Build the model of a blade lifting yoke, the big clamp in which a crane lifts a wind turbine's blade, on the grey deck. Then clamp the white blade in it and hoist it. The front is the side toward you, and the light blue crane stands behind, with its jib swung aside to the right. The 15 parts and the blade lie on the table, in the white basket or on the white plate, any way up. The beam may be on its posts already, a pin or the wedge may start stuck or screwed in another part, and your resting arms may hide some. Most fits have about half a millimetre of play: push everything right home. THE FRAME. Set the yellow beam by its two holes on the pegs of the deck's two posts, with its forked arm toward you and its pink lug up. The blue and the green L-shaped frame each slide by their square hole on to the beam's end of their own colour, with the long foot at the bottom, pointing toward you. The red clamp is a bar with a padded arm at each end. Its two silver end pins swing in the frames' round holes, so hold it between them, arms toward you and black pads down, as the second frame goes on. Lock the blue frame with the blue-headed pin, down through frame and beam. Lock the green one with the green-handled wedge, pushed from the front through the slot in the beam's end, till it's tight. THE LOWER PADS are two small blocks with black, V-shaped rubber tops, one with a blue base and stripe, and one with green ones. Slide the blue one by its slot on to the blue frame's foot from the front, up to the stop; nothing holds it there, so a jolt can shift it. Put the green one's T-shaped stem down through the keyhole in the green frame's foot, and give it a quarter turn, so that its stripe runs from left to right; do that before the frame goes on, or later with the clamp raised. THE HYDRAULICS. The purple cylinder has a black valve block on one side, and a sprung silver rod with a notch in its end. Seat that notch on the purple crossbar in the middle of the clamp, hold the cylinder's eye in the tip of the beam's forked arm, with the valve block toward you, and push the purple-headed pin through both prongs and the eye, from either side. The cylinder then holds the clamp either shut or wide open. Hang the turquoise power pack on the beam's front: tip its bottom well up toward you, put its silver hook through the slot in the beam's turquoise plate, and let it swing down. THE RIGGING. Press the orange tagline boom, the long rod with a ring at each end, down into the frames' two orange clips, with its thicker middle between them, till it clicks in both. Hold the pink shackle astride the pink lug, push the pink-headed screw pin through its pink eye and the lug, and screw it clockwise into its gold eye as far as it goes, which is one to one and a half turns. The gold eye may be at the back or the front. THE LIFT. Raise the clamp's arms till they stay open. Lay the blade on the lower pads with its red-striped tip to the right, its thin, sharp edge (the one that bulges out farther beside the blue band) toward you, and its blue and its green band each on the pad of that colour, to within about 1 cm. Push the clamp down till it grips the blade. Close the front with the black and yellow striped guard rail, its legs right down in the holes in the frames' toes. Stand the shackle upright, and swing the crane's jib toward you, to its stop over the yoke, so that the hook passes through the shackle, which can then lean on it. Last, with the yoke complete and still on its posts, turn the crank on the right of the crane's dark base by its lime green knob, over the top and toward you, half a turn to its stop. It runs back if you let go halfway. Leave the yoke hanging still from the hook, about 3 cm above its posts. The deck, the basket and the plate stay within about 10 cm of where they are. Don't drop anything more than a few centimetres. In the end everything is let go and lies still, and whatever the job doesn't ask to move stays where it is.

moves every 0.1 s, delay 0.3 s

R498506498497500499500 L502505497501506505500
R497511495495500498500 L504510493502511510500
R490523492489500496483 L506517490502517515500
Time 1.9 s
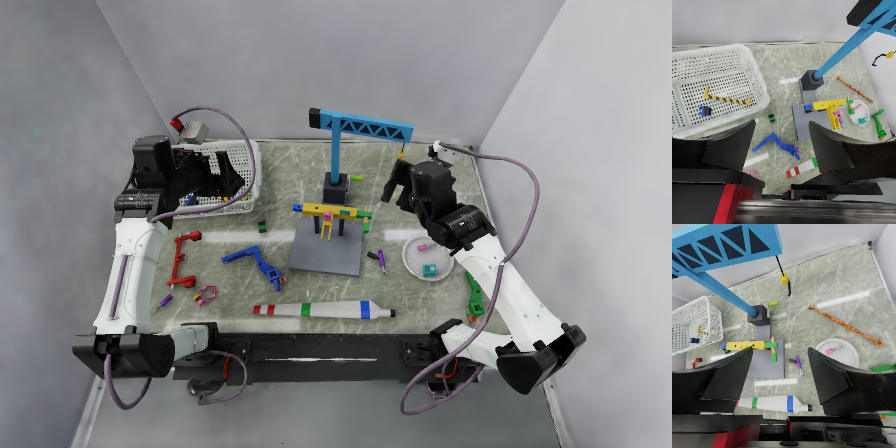C560 R548663367496549587595528489087 L442660373538548579592474472087

R483531490485499494483 L508521486502521518500
R479537489482499493473 L511520485503523519494
R479535489483500492484 L512519484503524518494
R486519492489502495489 L510513487503520514500
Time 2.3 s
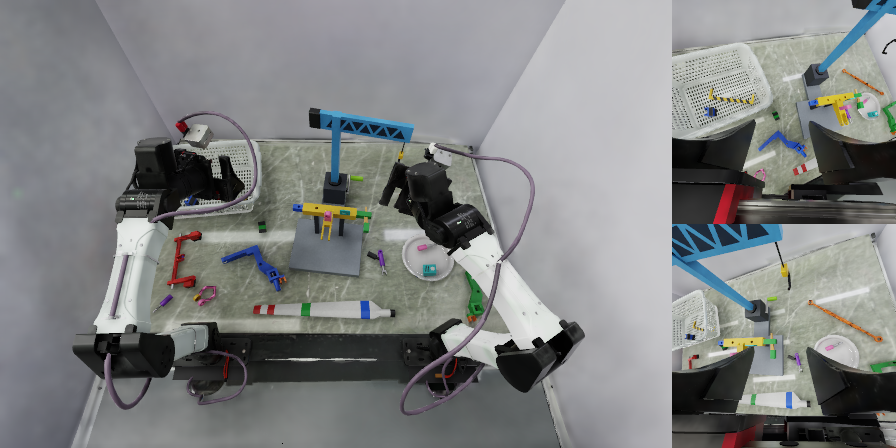C560 R546667366496554584596525489077 L441664372538551577592482466087

R486517493490502495484 L510512487503520514500
R485518494489502494485 L510513486503520514500
R487514496491502495489 L510512487503518512500
R485518495490501494500 L510514486502519513495
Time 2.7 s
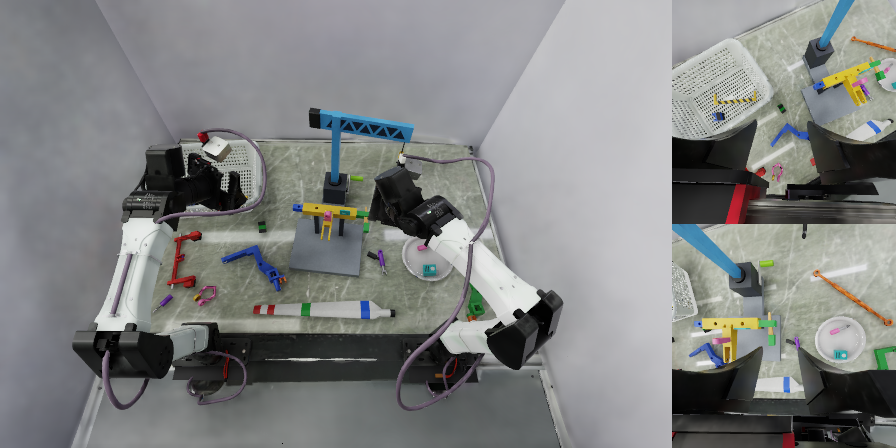C560 R538681362497570571598515489054 L443669369542558570587497451082

R486519494490501494500 L510514486503520514495
R485515495491501495500 L511516484504522516494
R485514496492501495500 L510519483503523518500
R490508496494501496500 L508519483503523519500
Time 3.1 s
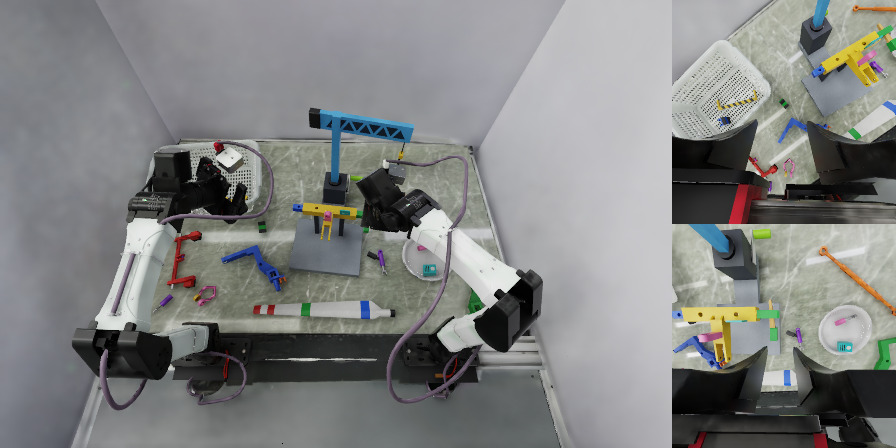C560 R533689360501579562599508489042 L444674366545562564578508438079

R492503497496501498500 L506518485504523520500
R496497498 L505520485504523520500
R497494499 L505521485503522520500
R497493500 L505520485503522520493
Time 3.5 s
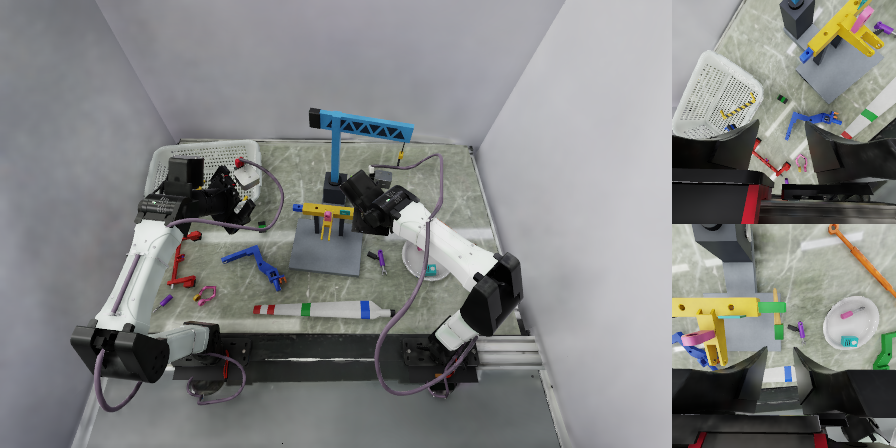C560 R529695359505584554599501489042 L448679362547568556561520424075

R497493500 L505519485504522520493
R497494501 L504520485503522520493
R497494500 L503520485503522520500
R498495500 L503519486503522520500
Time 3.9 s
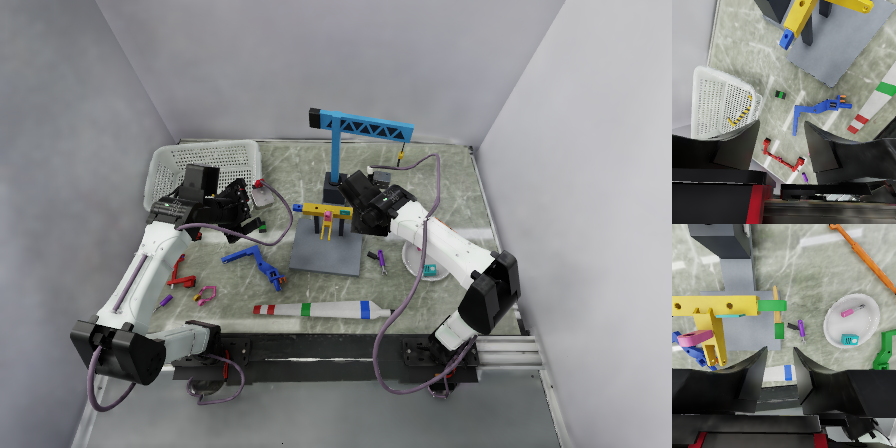C560 R529696359506585553599500488042 L450685359545576548539531414070

R499497500 L503519485503522520500
L503519485503522520495
L503519485503521520495
L502519486503521520495
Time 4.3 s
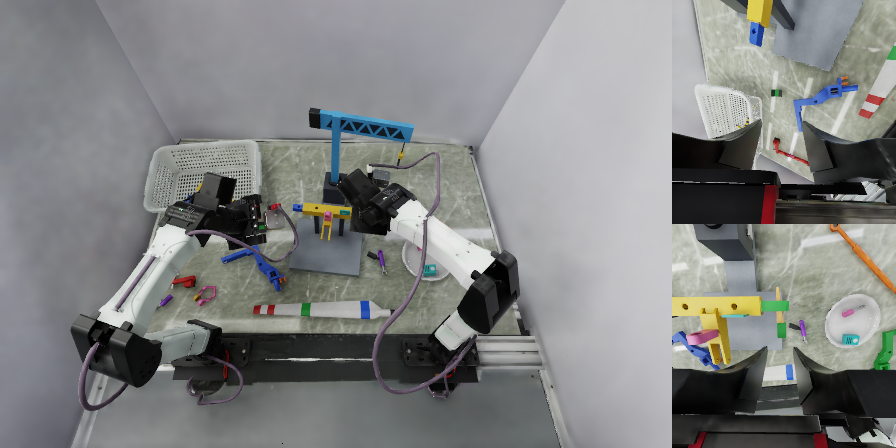C560 R528694359505585553599501488042 L453691355540582541514538409066

L502519486503521520500
L501519487503521520500
L502519487503521520500
L502519487503521520500
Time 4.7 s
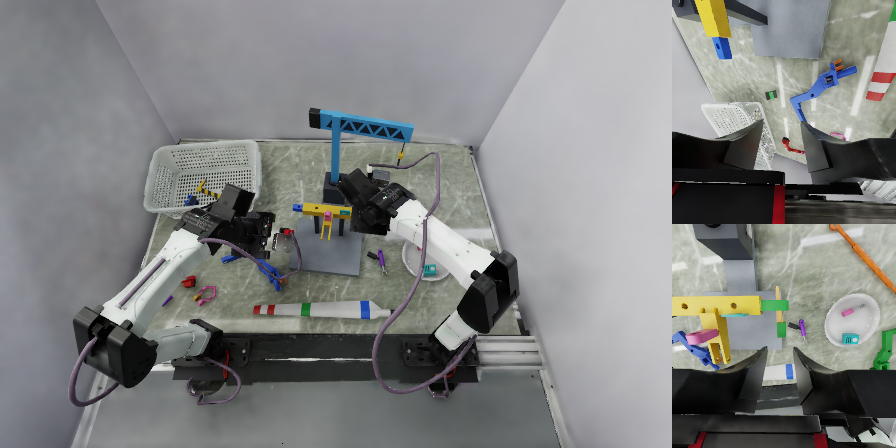C560 R528694359506585553599501488042 L455698351532588535488541409061

L502519488503521520500
L502519489503521520500
L502520489503521520500
L503521490502521520500
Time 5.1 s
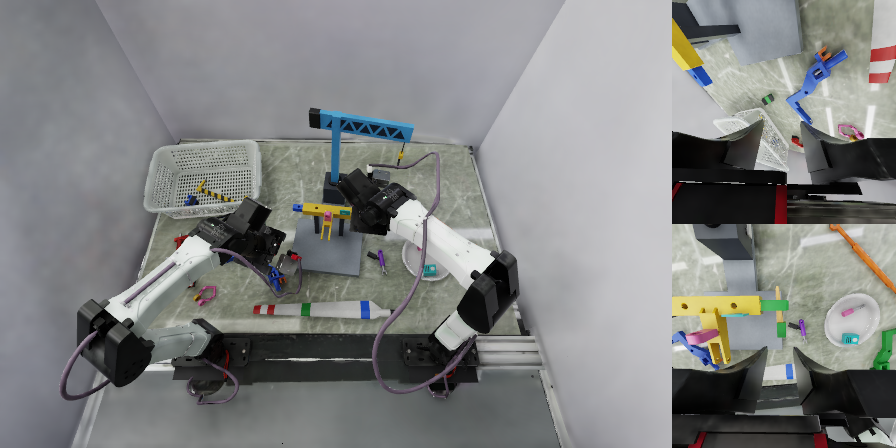C560 R528694359506585553599501488042 L457703347522592532462538416060

L504521490502521520500
L505520491503520520500
L505520491503521519500
L504519492503520518500
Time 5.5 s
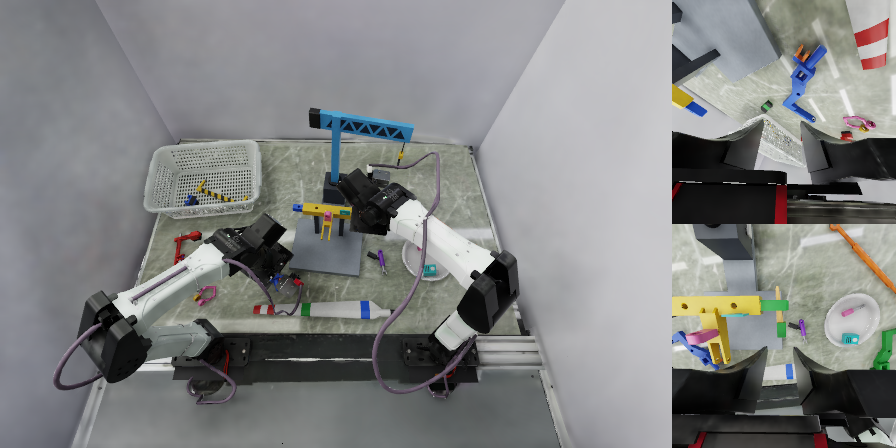C560 R528694359506585553599501488042 L459709342512595529439530427060

L503517493503518517500
L502514495503515514500
L502511496503513512500
L500510497502511511500
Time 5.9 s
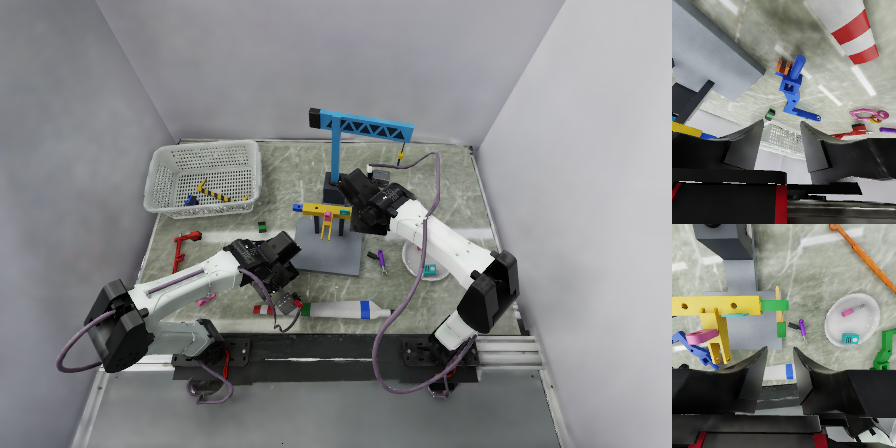C560 R528694359506585553599501488042 L461716338501596529422519441060

L500509497502510510500
L500509496501509510500
L498507497501507508500
L498507497501507508500
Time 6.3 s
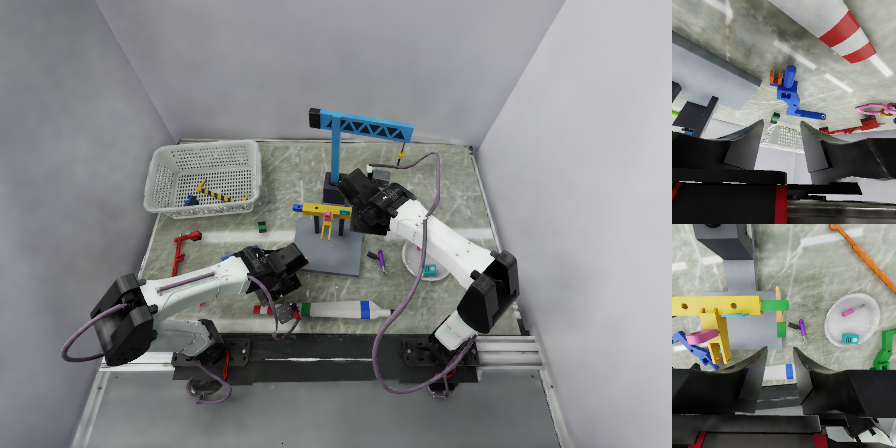C560 R528694359506585553599501488042 L463719336496595531413512451060

L498507496501507508500
L498507496500506507500
L497505498500504506500
L496503499500502504500
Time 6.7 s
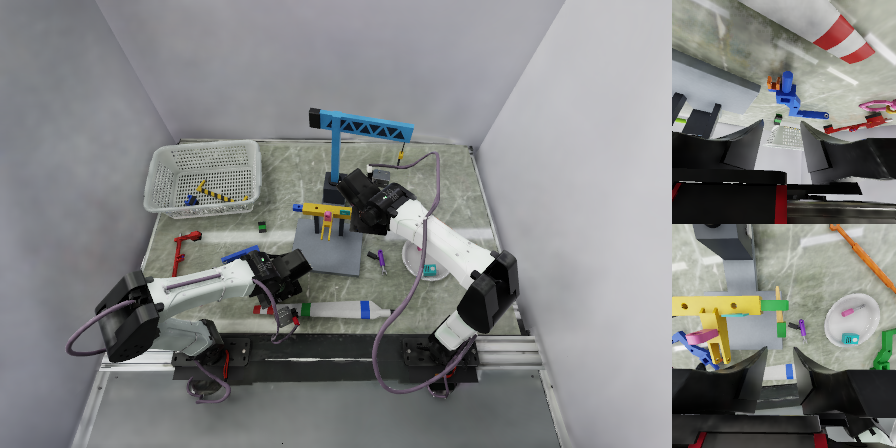C560 R528694359506585553599501488042 L463721336493594533410508457060

L496502500500502504500
L496502499500502504500
L496502499500502504500
L496502499500502503500
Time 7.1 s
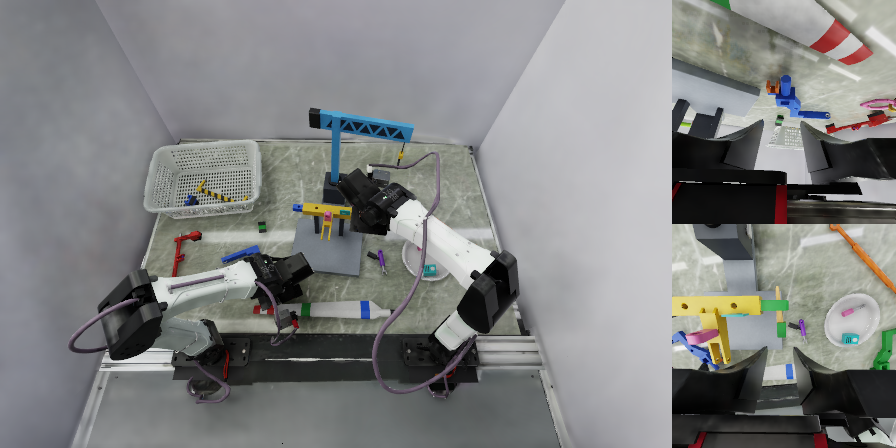C560 R528694359506585553599501488042 L464722335491594533409506459060

L497502498499501503500
L498501499
hold
hold
hold
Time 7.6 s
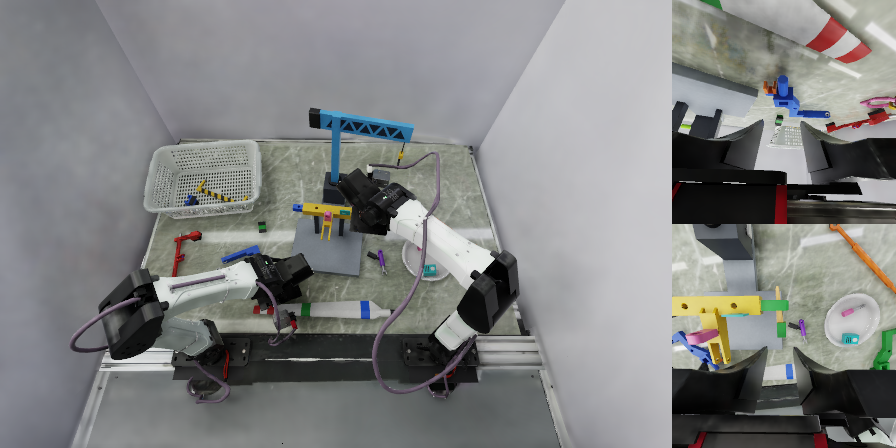C560 R528694359506585553599501488042 L463722335490594533408504460060

hold
hold
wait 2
L501498501
L502498501
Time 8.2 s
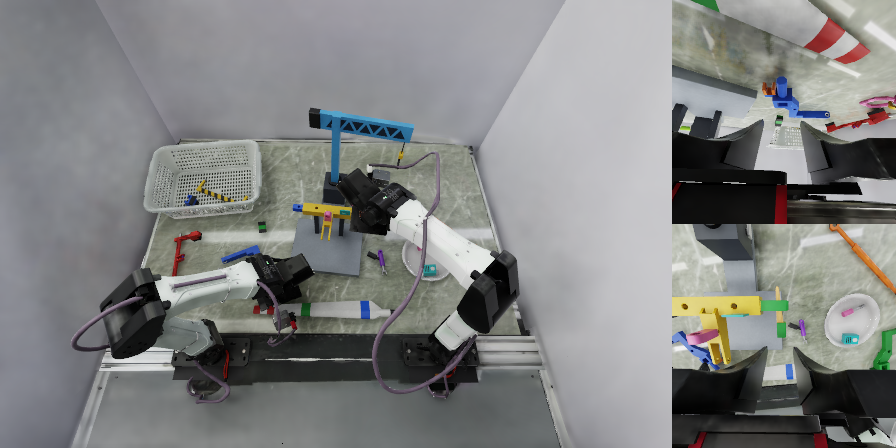C560 R528694359506585553599501488042 L463723335489594533408503461060

L502498501
L502498501
L502498501
hold
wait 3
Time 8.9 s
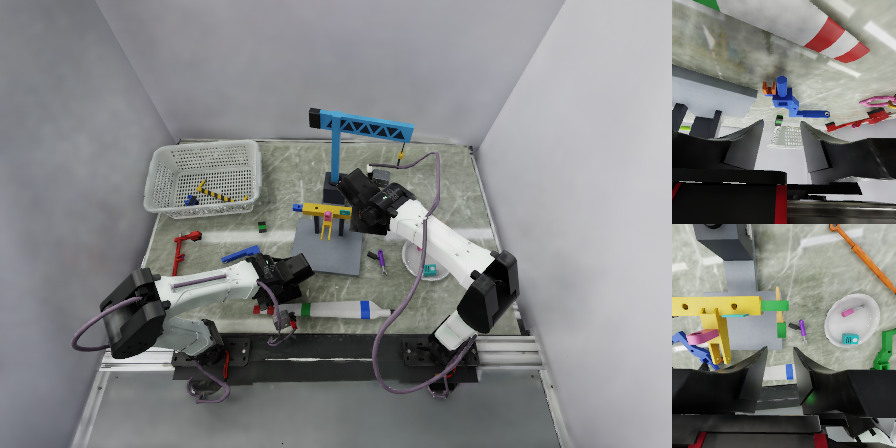C560 R528694359506585553599501488042 L463722335489594533408503461060

R500502503 L500504501
R501505506501499500500 L501507503501500499500
R501508509 L500512504
R501512510 L498517504501500501500
R504518510 L497522504
R506521508498499497500 L495523503
R507521504497499497500 L495518503
